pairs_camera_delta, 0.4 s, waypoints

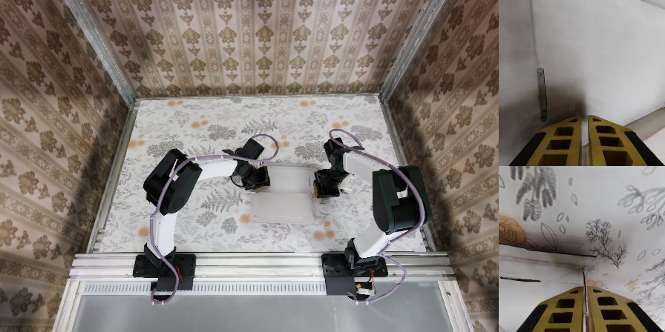R 247 99 994, -24 53 82, 12 85 -51, 1. L 61 73 1035, 54 40 74, 84 -30 -45, 0. Camera 946, -3 -50 -86

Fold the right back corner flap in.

R: position x=-3 y=+1 z=+6 rotation rx=-1.5 ry=-7.5 rz=-13.1 grip=-1 | L: position x=-11 y=+1 z=+7 rotation rx=+0.0 ry=-2.8 rz=+0.2
